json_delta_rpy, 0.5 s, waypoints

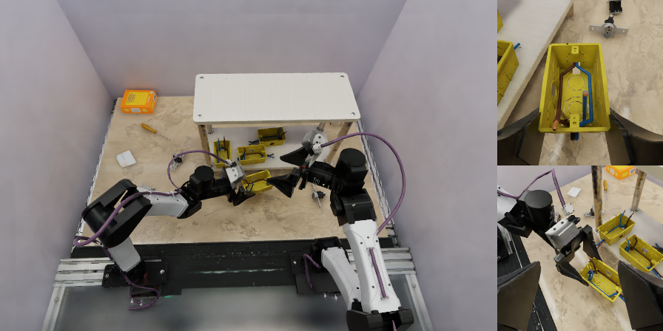R 203 -152 321, 50 86 -12, 84 -52 -14, 86. L 251 -80 116, 27 -94 -21, -96 -28 2, 60. Camera -166 -26 983, 50 -6 -87, -7 -100 3

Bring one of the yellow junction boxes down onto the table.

{"right": {"position": {"x": 5.2, "y": 17.4, "z": -101.7}, "rotation": {"roll": -6.1, "pitch": -5.3, "yaw": 16.3}}, "left": {"position": {"x": -42.6, "y": 97.3, "z": -31.7}, "rotation": {"roll": -2.3, "pitch": -3.4, "yaw": -16.1}, "grip": 0.22}}
